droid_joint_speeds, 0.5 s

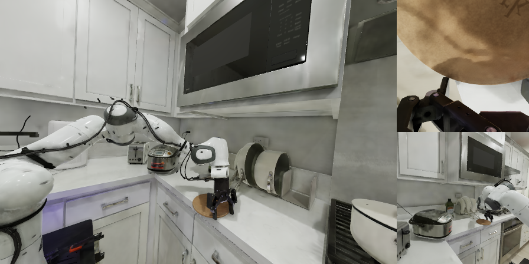R joints 25 52 -63 -95 33 121 61, 598 -329 4, -10 -24 -97, 96 -26 -3, 87. Camera 136 -618 381, 69 72 -3, 72 -69 7

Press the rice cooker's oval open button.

[0.23, -0.01, 0.00, -0.01, -0.03, -0.04, 0.26, 0.00]
